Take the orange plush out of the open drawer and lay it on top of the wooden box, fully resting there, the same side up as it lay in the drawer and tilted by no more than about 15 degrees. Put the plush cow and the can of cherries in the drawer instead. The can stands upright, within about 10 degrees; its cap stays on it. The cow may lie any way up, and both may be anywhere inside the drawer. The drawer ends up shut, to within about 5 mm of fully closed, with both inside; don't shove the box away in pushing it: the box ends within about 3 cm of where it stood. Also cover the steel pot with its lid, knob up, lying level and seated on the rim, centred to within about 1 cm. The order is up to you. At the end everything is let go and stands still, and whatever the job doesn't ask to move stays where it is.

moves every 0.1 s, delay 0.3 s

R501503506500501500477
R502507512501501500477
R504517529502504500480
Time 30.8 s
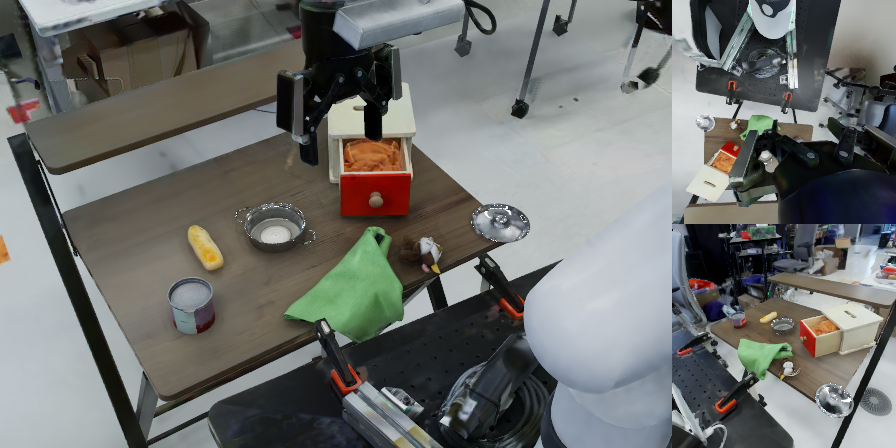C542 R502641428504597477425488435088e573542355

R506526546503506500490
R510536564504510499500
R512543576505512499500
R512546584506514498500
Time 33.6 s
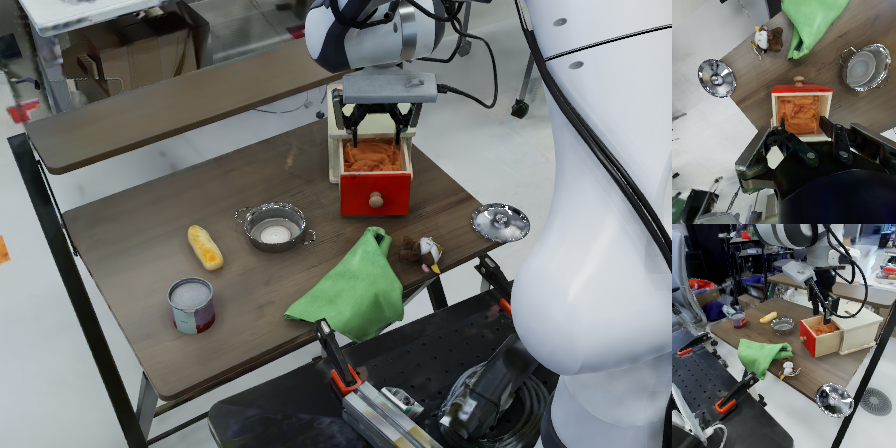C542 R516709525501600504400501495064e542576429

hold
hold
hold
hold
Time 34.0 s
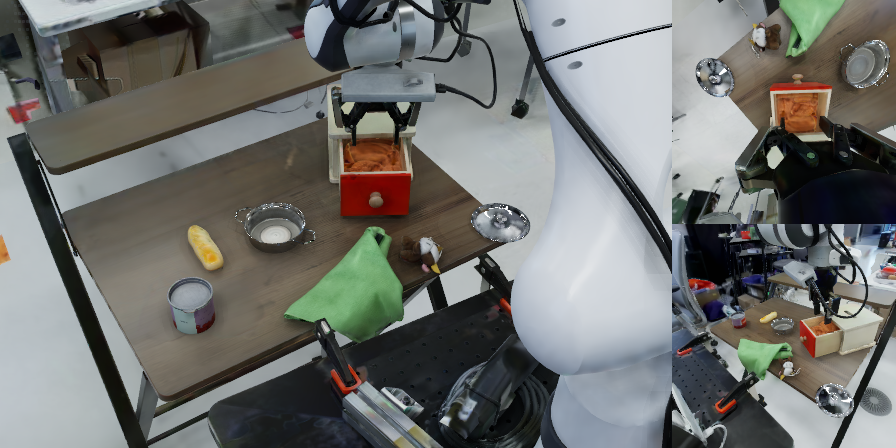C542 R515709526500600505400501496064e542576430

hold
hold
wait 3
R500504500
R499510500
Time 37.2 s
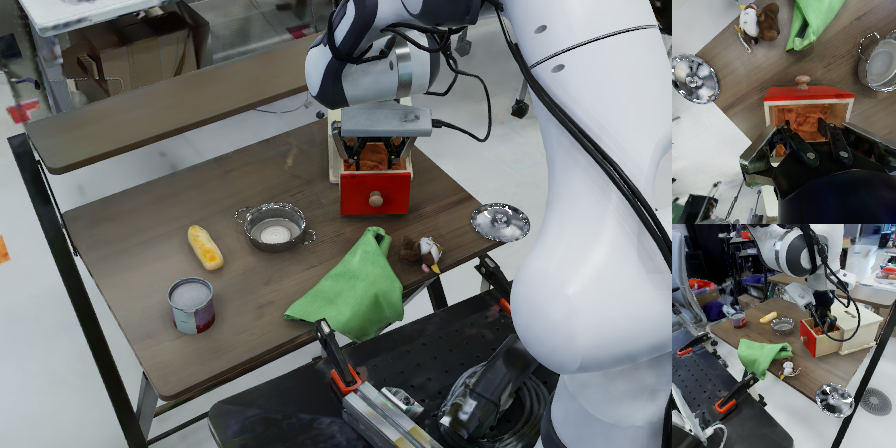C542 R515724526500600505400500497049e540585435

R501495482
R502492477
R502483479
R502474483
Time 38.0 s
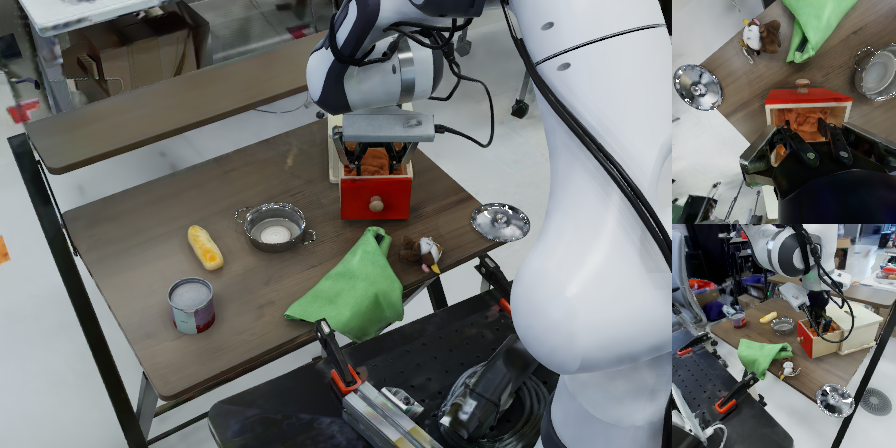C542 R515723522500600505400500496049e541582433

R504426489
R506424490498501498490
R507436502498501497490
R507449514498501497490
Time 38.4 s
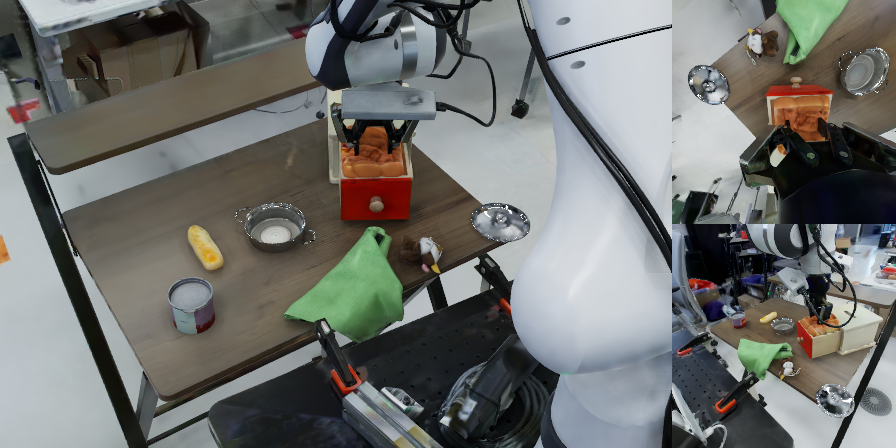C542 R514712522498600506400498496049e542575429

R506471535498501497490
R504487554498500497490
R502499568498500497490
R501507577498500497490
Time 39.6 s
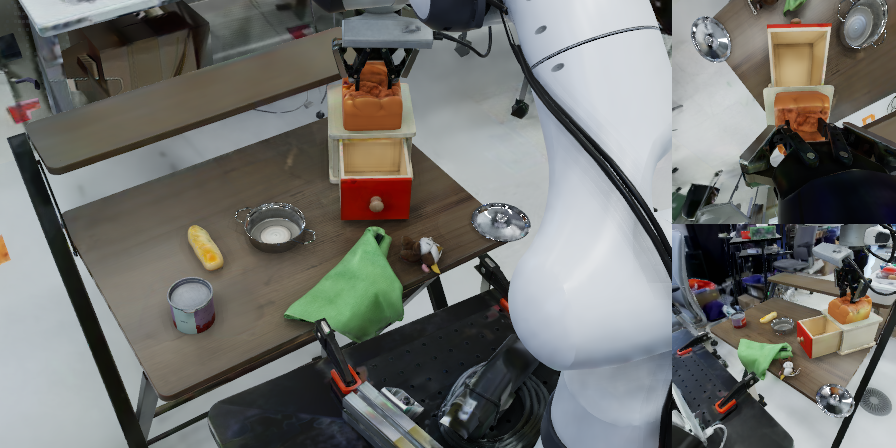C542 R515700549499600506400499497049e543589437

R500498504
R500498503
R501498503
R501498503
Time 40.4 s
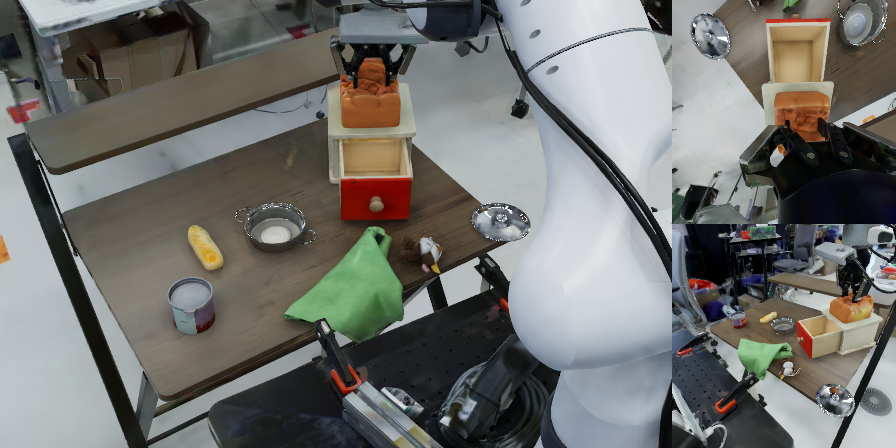C542 R514700551499600505400499496049e543592439

hold
hold
hold
R501499499500501500521
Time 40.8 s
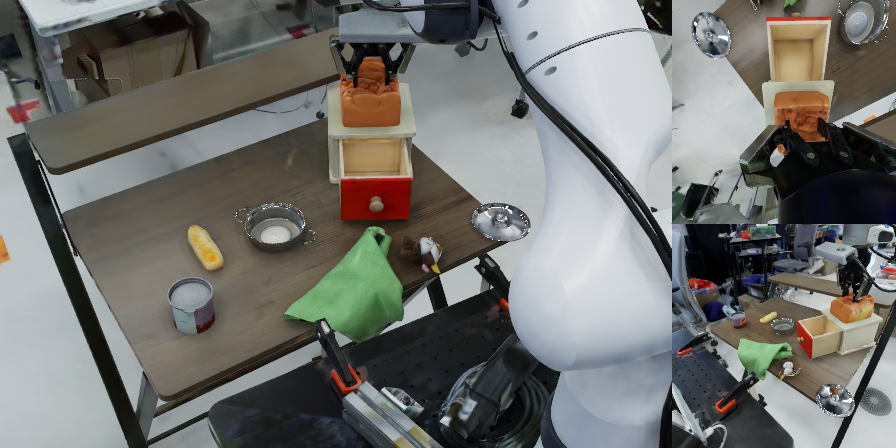C542 R514700551500600505400500496049e542592439

R501499499500501500521
R501499499500501500521
R500499499500500500515
R499499499500500500505
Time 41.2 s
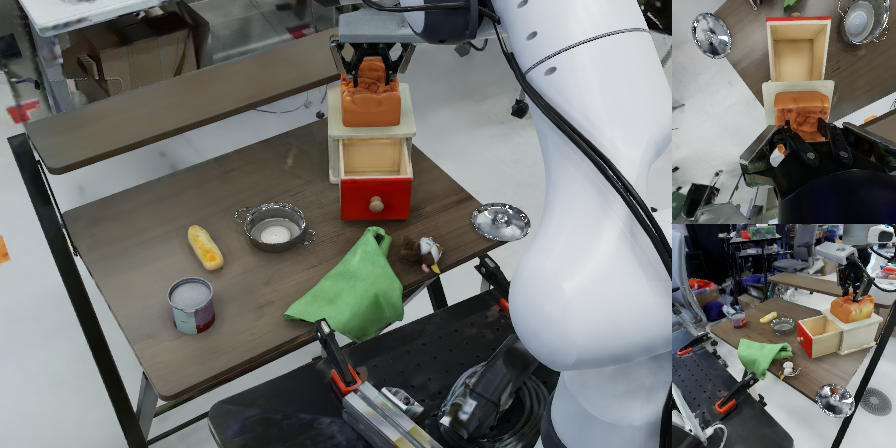C542 R514699551500600505400500497052e542592439

hold
hold
hold
hold
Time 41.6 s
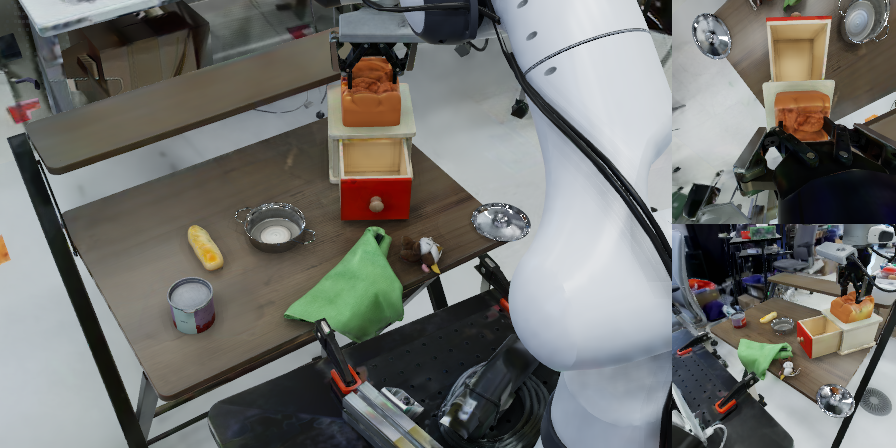C542 R514699551500600505400501497070e542592439

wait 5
R500492499
R500484499500499501500
R499473497500497501518
R498464494500496501518
R489473481501494501515
R481485468501492501505
R468502447502489501500
R458513435504486502500
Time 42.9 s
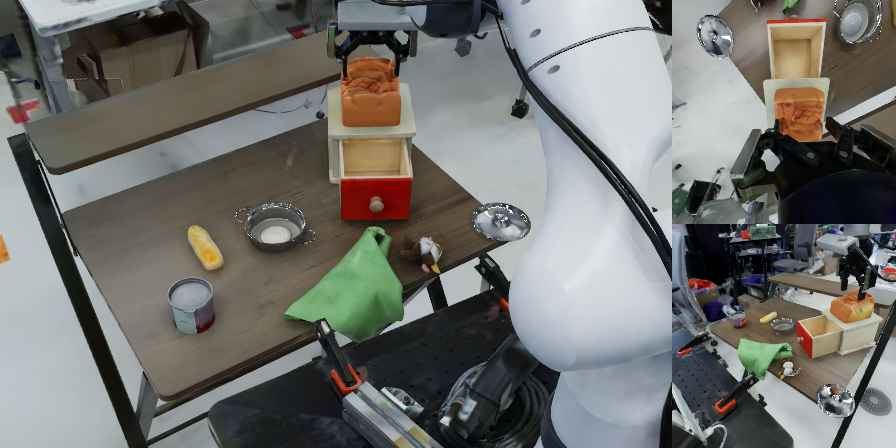C542 R514693552500600506400500496085e542589437

R453518424505483503500
R452518418506481503500
R454516416507479503500
R456513417508479503500
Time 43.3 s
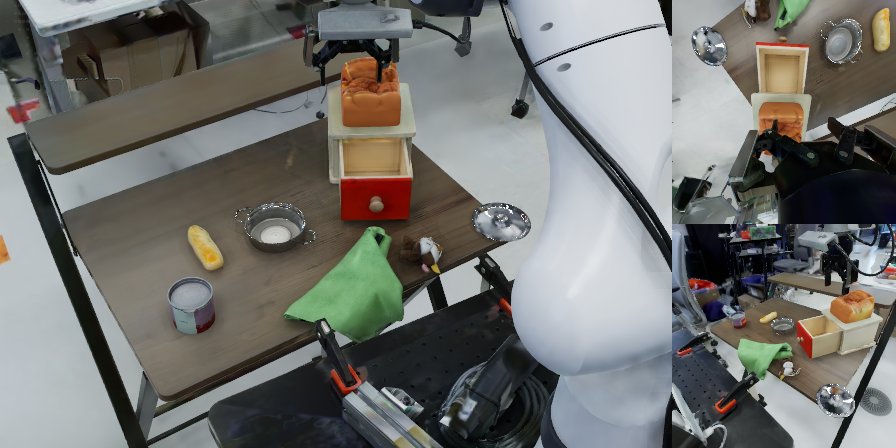C542 R503693540499600507401500488088e540580431

R458512418508479504500
R458512420508479504500
R458512422508479504500
R458512425509479504500
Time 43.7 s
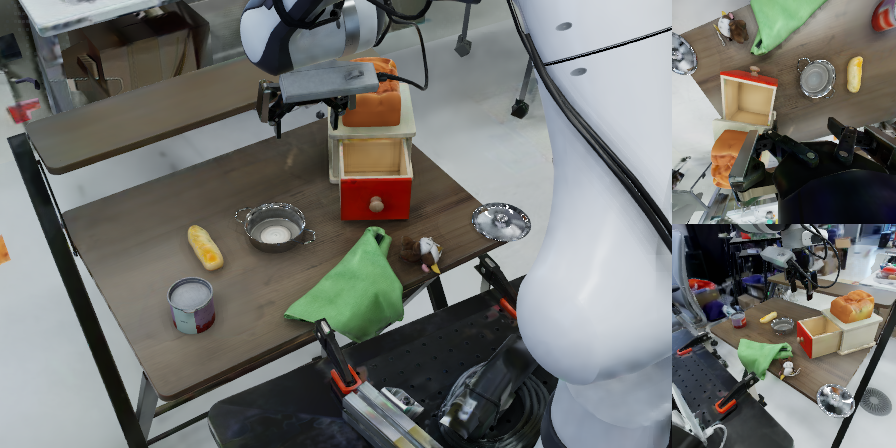C542 R485700516495599512405498470088e535571422

R457512426509480504500
R456512428508481503500
R455512429507484503500
R454512431507486503500
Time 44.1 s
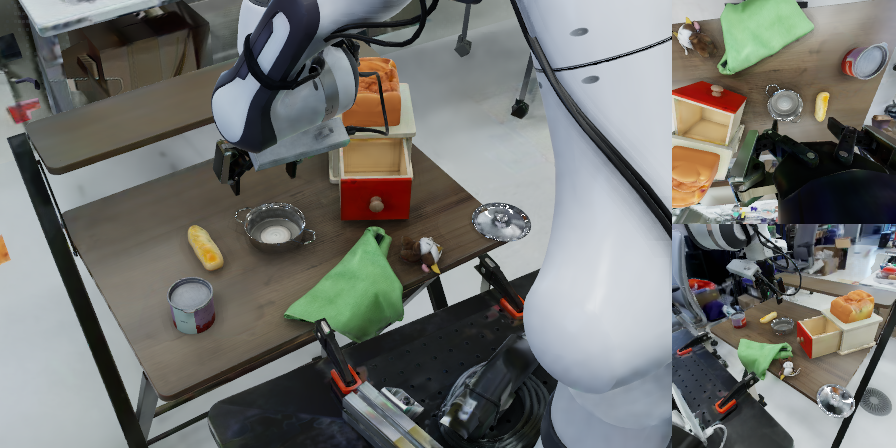C542 R472706494490598515412498453088e531567415

R459516442506490503500
R464522452506493503500
R477525474505496503500
R488527492504498502500
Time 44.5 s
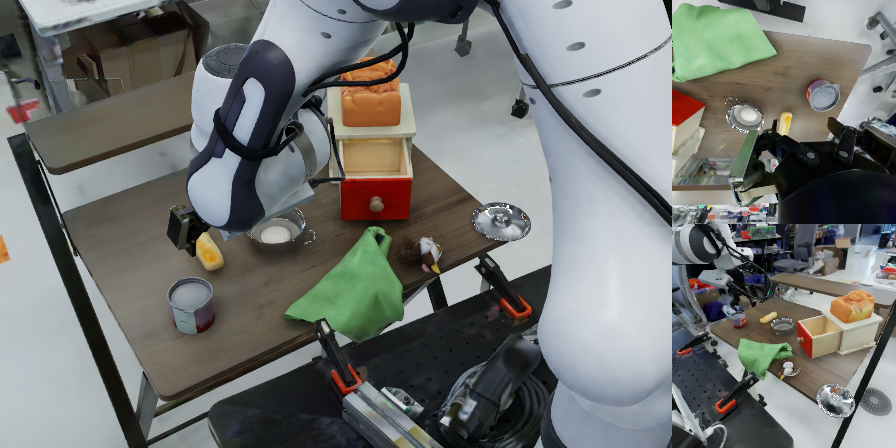C542 R454712467484597518423499436088e522566407

R496520507503500502500
R499511514503501502500
R497504516503501502500
R495500515503501502500
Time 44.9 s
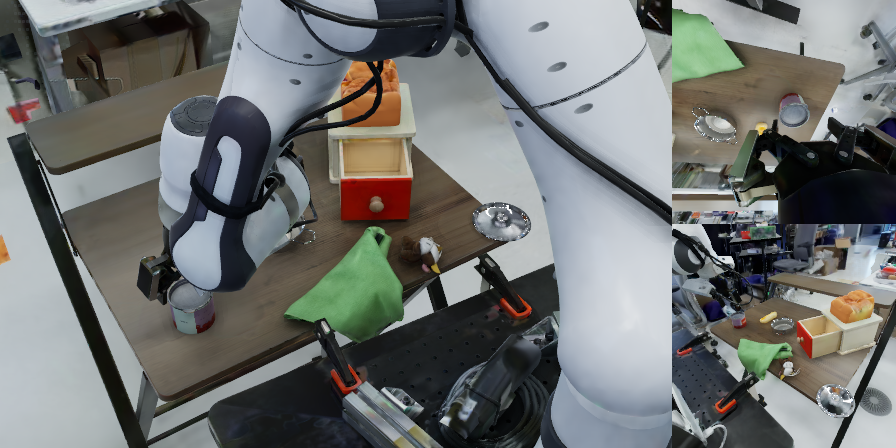C542 R447718453482597519427500432088e515569401

R493500513503500503500
R494500512503500502500
R495502510
R497503506
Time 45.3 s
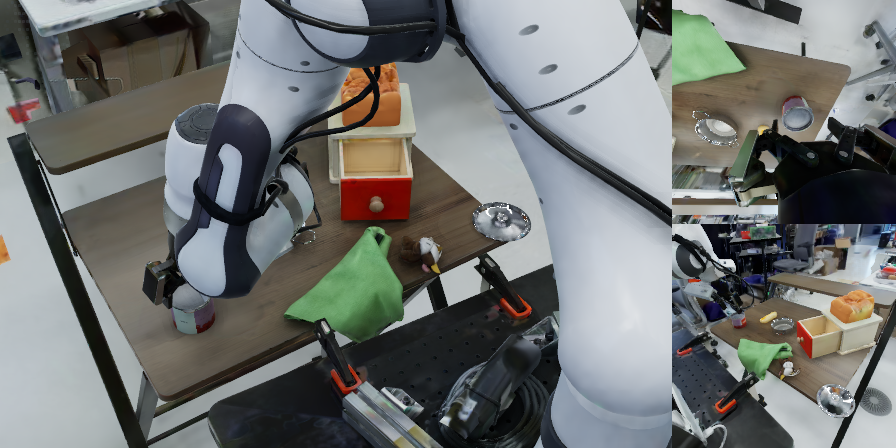C542 R448720454482596520427500432088e514570401

R497502503
R498501501
hold
hold
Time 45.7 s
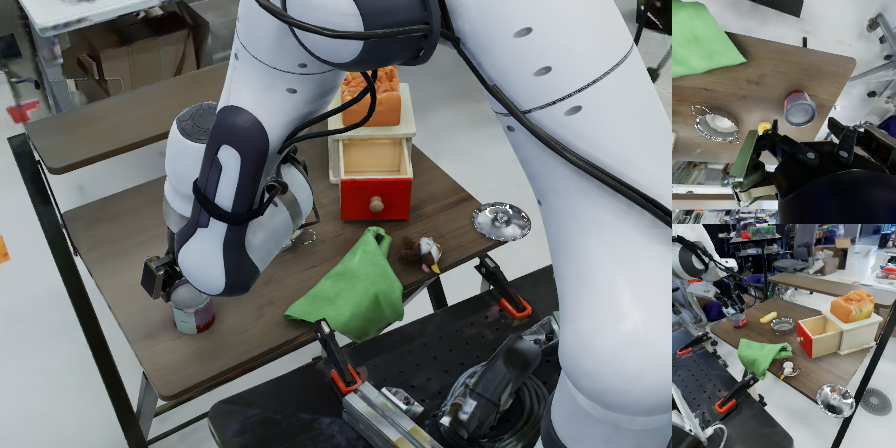C542 R447720457481596522427501432088e513571402

hold
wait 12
R508499502499500500460
R515500505499501500460
R536501514498501499460
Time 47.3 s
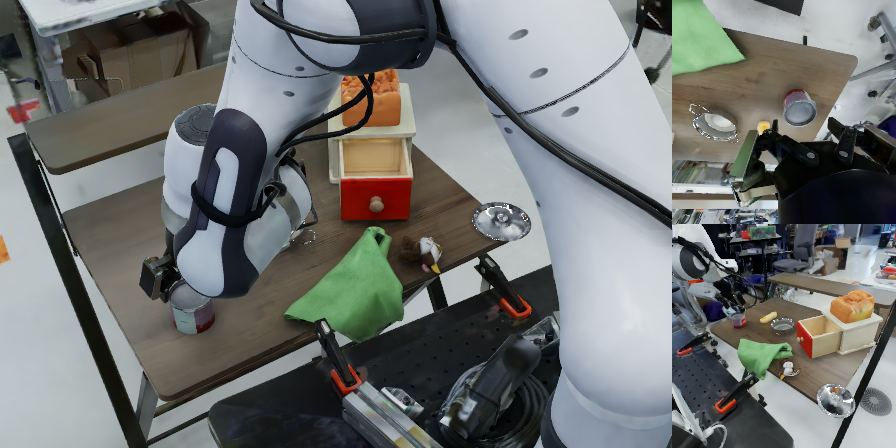C542 R446720457481596522427501432088e512572402

R554501521497502499460
R573500529496502498470
R585499533496502498480
R591498534495502498490
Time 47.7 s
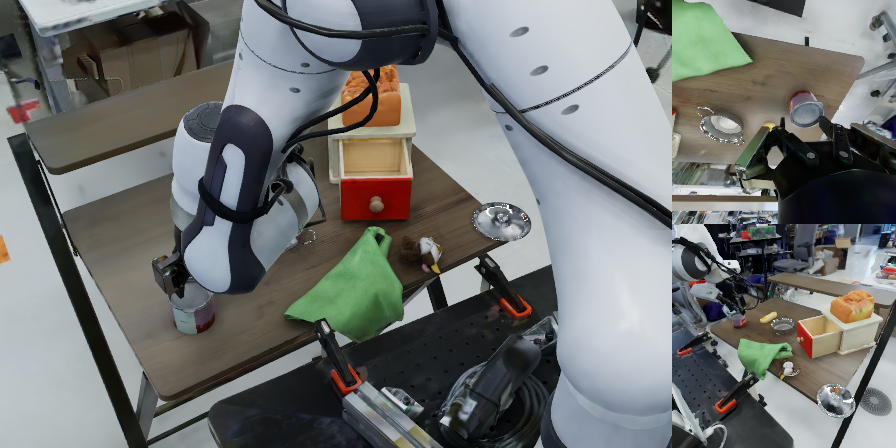C542 R451721460482596522425501434059e515572404

R591497533494502498500
R589497531494502498500
R588498531493503497500
R588499530492503496500
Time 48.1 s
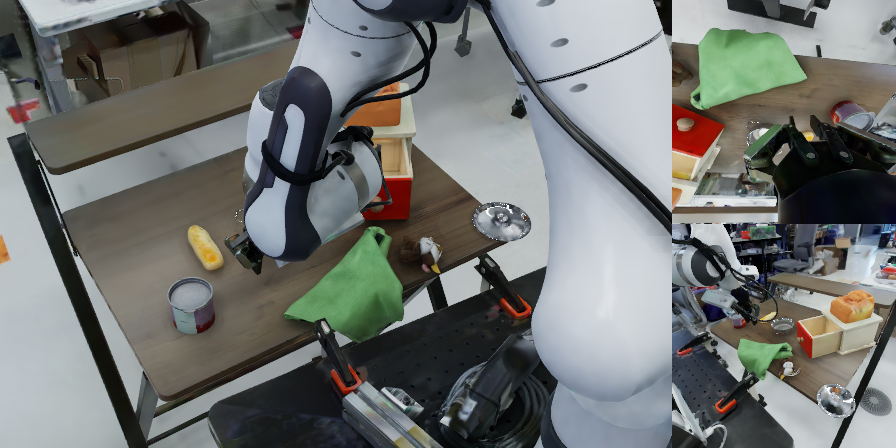C542 R477723472486597519421501438034e527569414

R586499530492503495500
R585499531492503495500
R583499533492502496500
R582500536492502497500
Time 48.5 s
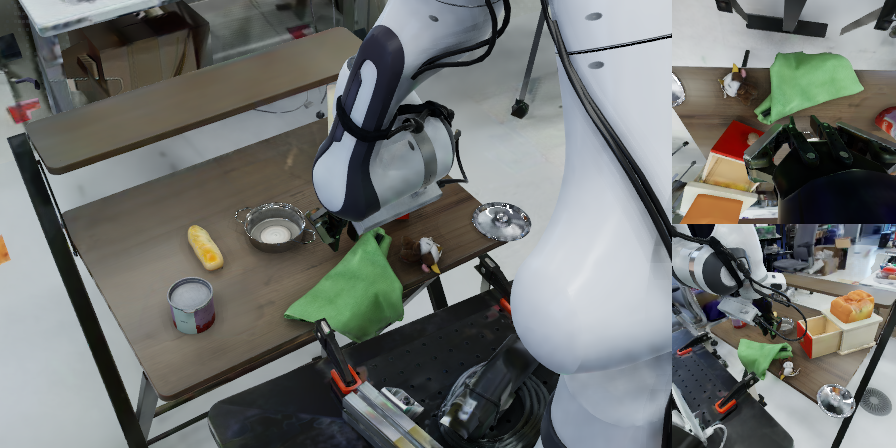C542 R506723484491599514417500444034e544568423

R582501538492502497500
R582503539492502498500
R580506540493502498500
R570513538494501499500
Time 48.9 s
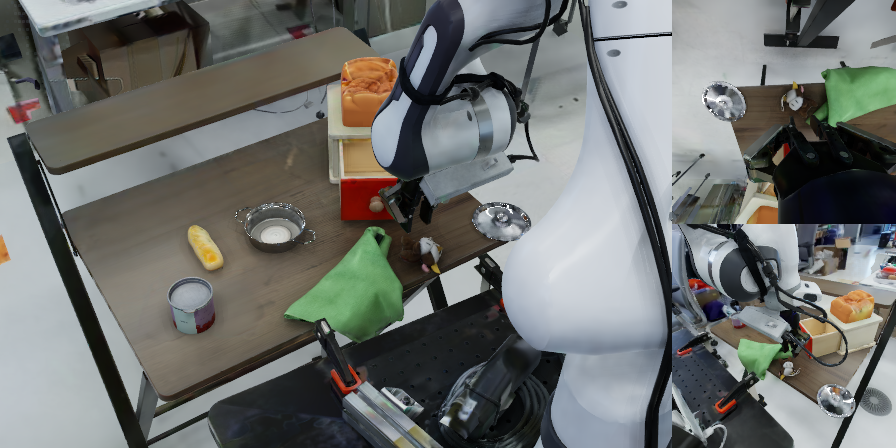C542 R534723494497600508414502449034e558567426

R562518535495501500500
R539525525495499501500
R521529517496498502500
R504524510497498503500
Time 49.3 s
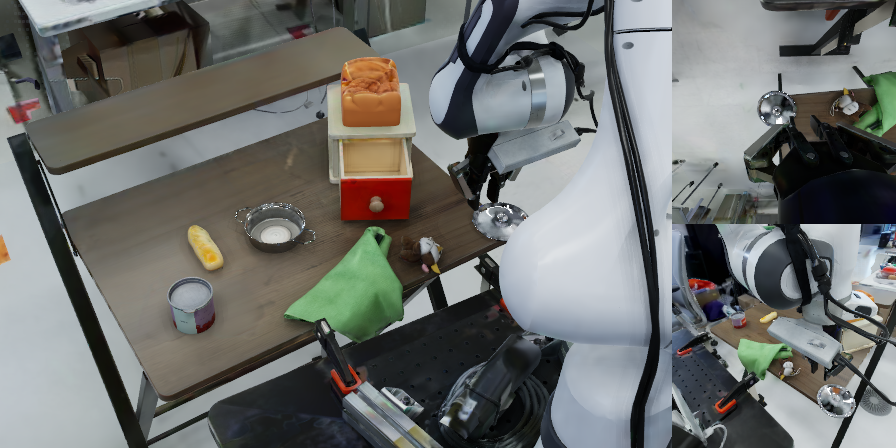C542 R561722505502600504412503453034e568570429

R496518506498498503500
R495510505498498502500
R495506505499498502500
R495504505499498502500
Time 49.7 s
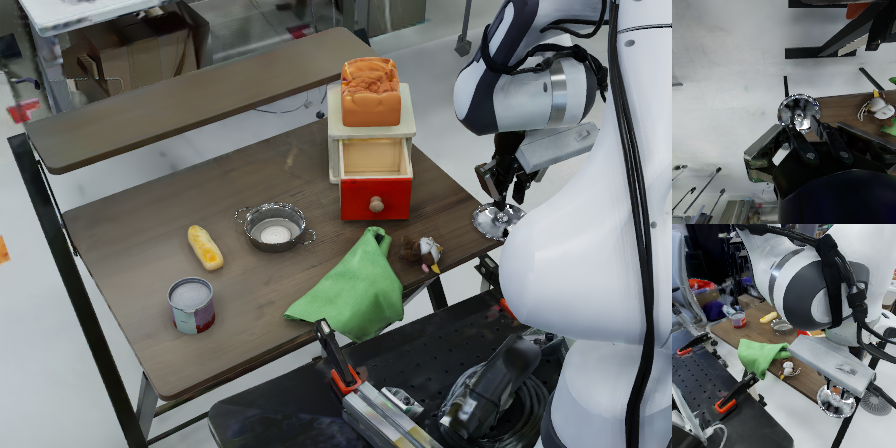C542 R570728509502600501412502453034e573575433

R495504504499498502500
R495504503498499502500
R496504501
R497503501
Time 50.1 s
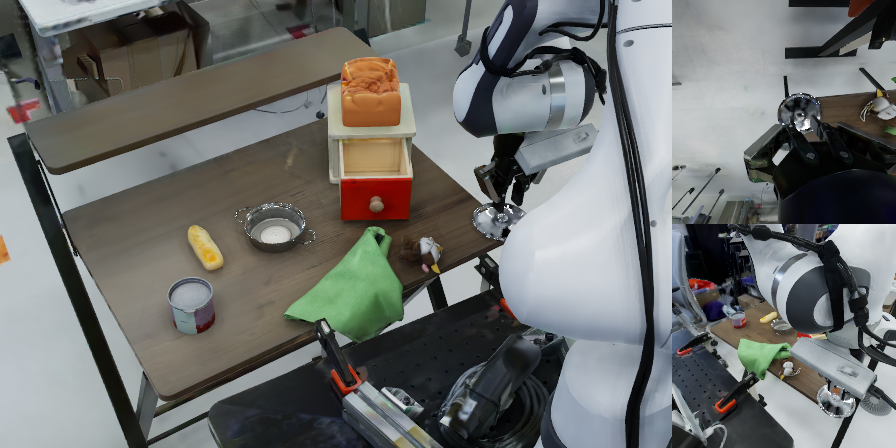C542 R570729510502600501412502453034e573576434

R498501500
hold
hold
hold
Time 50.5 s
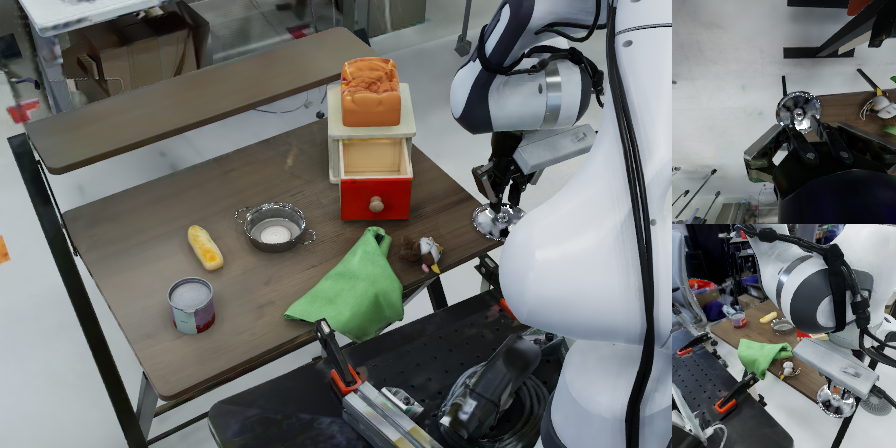C542 R569730510500600500412500452034e573578434

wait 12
R501503499
R501507499
R502512500
R502517500
R503521500
R503522502
R504519505
R504514508
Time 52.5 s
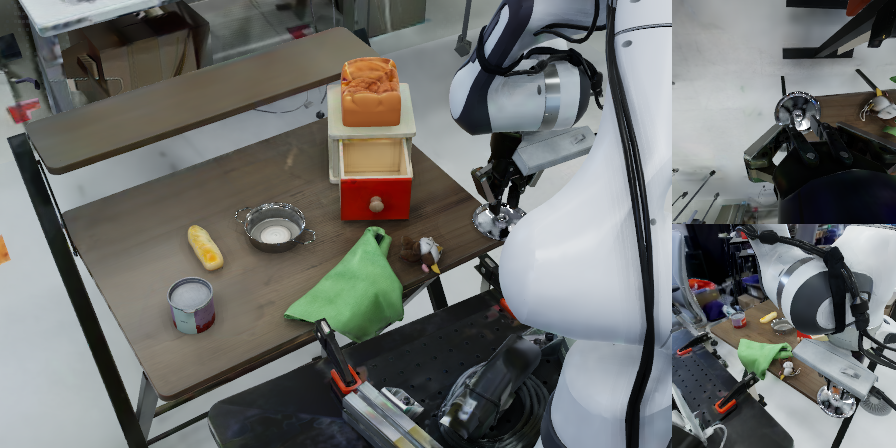C542 R568731510500600499412500452034e573578435

R504511509
R503509509503500500500
R503509508
R503509508
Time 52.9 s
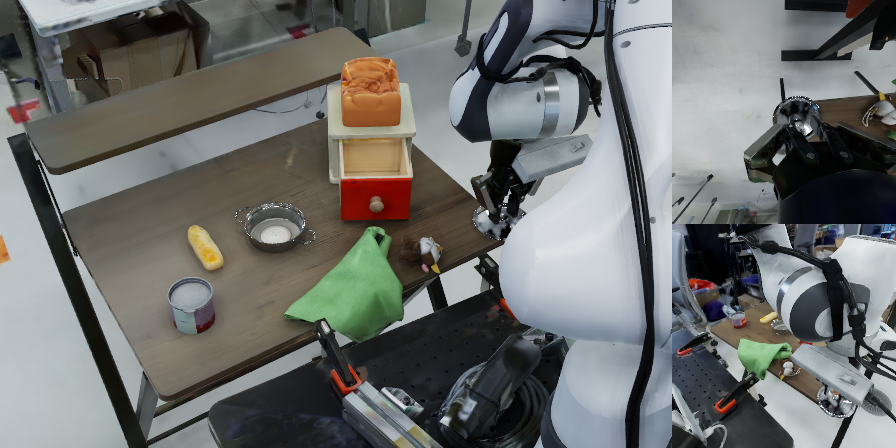C542 R569734508500600497412499452034e573580436

R503508507503499500466
R502507505502499500466
R501504503501499500468
R500501502501499500479
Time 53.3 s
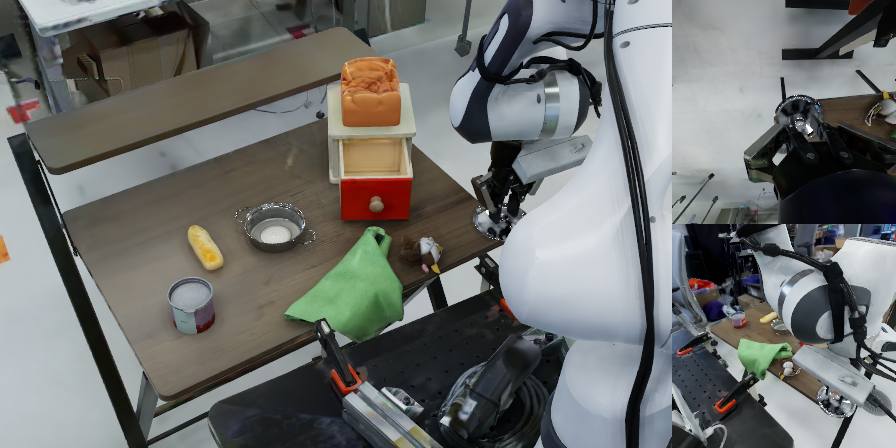C542 R569735509500600499412499453033e573581436

R500500501500499500483
R500501500500499500483
R500501499500500500483
hold
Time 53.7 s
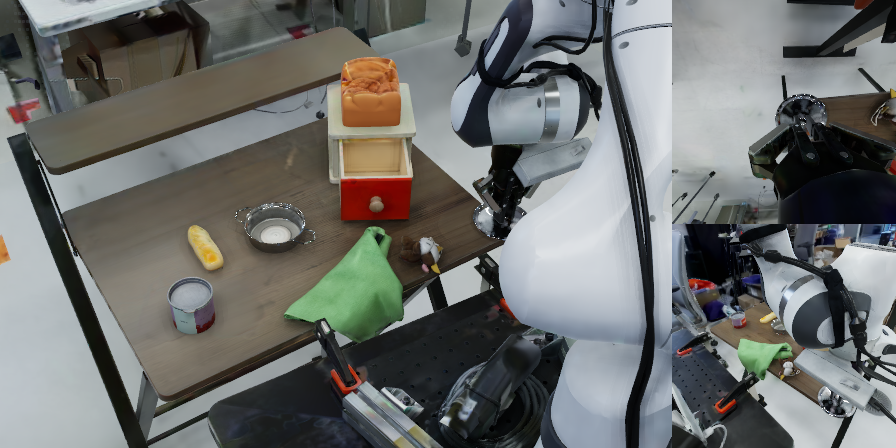C542 R569736510500600500412500452017e573582437

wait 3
R497494496
R495487493
R486466486
R477446480
R459426473
R446414467
R429418463498502499490
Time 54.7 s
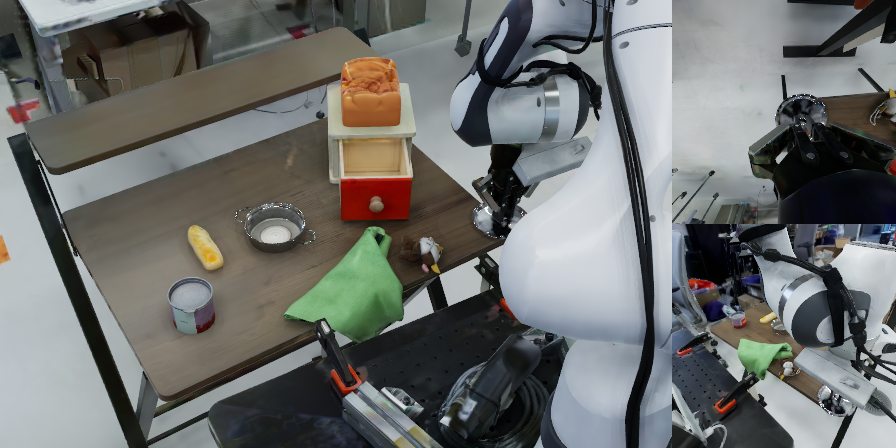C542 R569735511500600500412500452017e573582437

R419427462497502499490
R412446465497503499490
R409462470496503499490
R409479477496504499490
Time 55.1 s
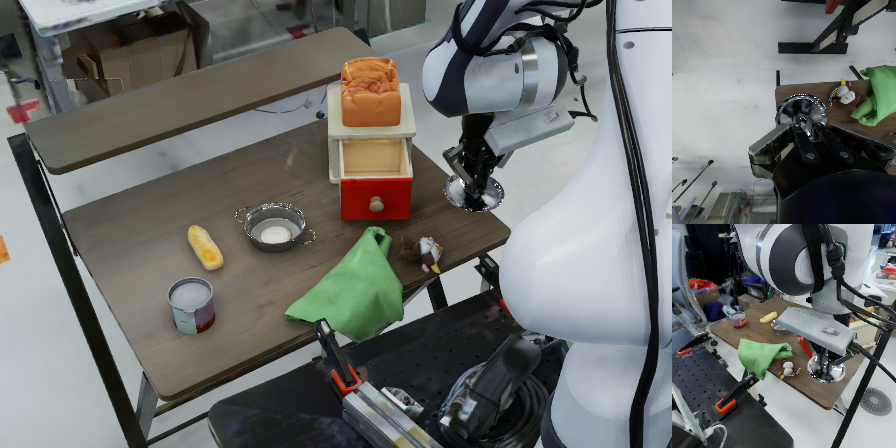C542 R556718509499600503414501450017e568569428

R410490484496504499490
R410497492497504498490
R409501498497504498490
R408507502497503498490
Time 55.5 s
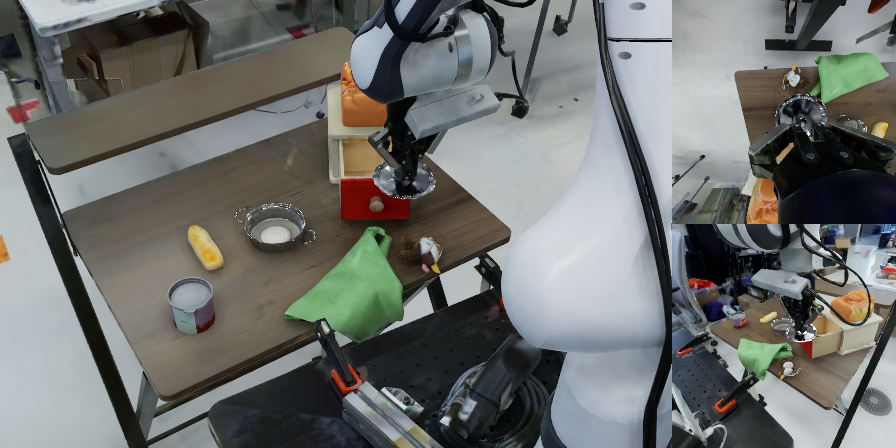C542 R523706502499600503414500449017e556563421

R409510504497503497490
R425522506498503497490
R440532507498503497490
R466534507498503496490
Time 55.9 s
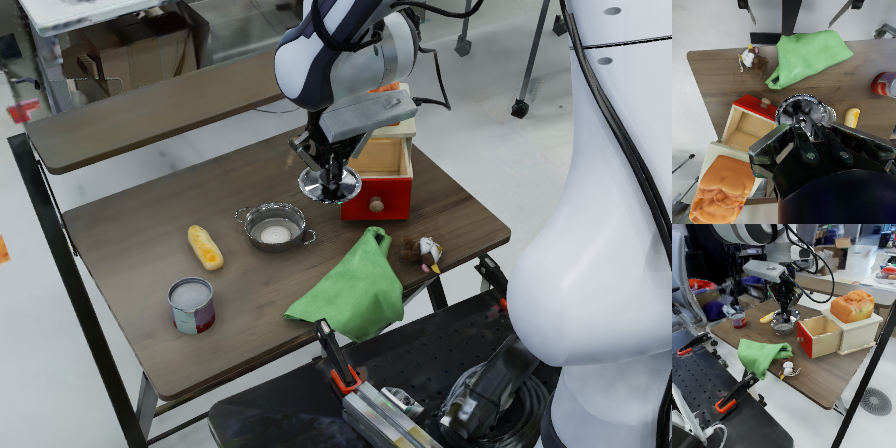C542 R494707500497600502414499450017e545567423

R486532507499503496490
R498518508499502496490
R502505507500502496490
R501495506501502497490
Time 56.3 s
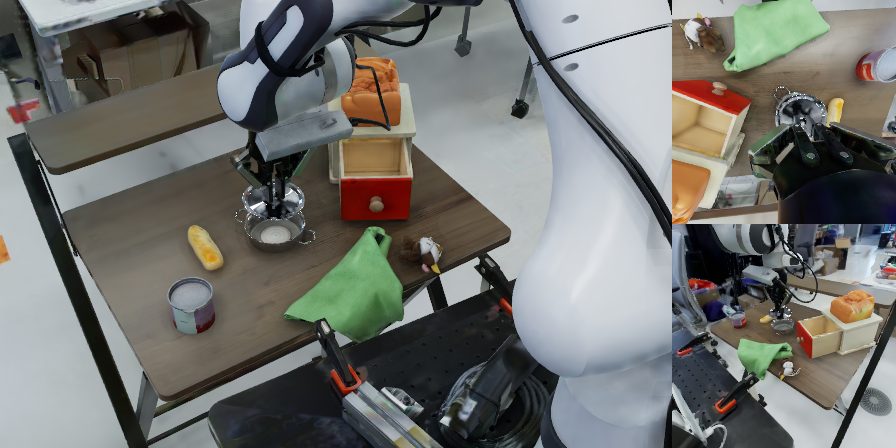C542 R475717500497600500413497450017e535578427

R500491503501502497490
R500490501501501497490
R501491500500501497490
R501492499500501497490
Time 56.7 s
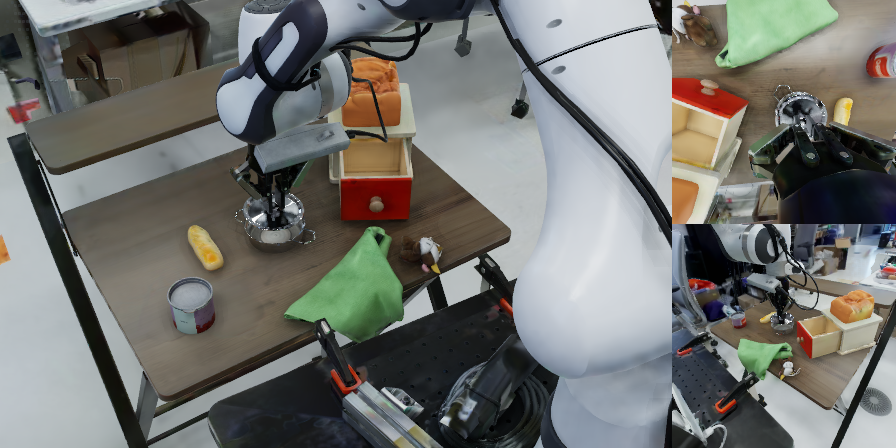C542 R475722501497600500413497451017e533582430

R502493498499501497490
R503494498
R503495498
R503497498
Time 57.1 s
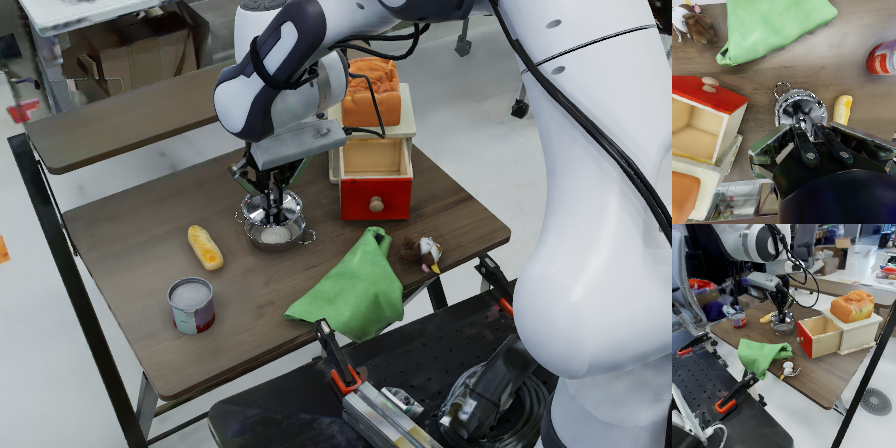C542 R474721502499600500413499451017e533582430

R502499499
R501501498
R501501498
R500501498
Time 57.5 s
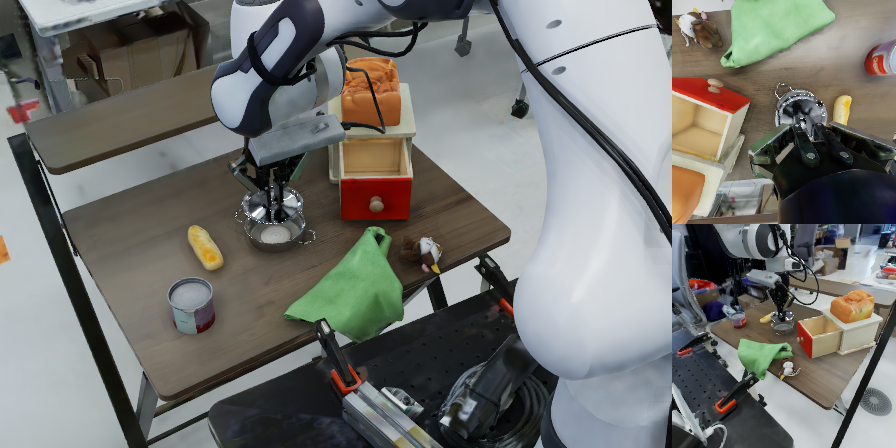C542 R475719502500600500412500452017e533582429

R500501498
R500501498
R500501498
hold
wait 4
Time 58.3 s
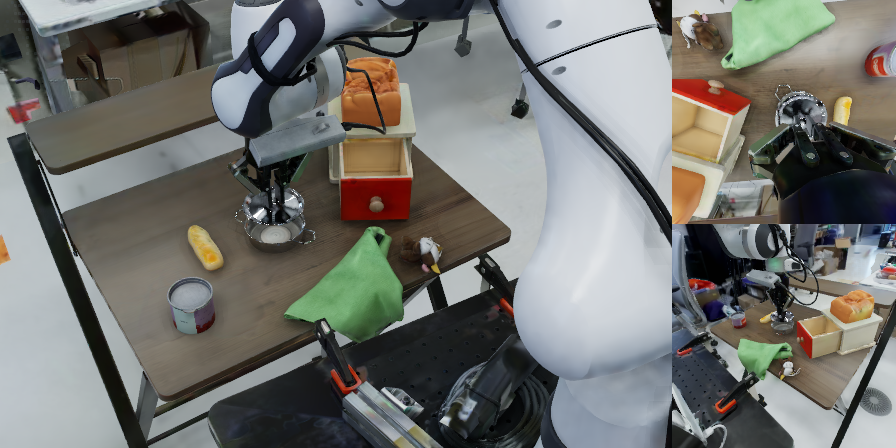C542 R475719502501600499412500452017e533582429

R500505500
R500510501
R500518501
R499525502
R498528504
R497529506
R495522508
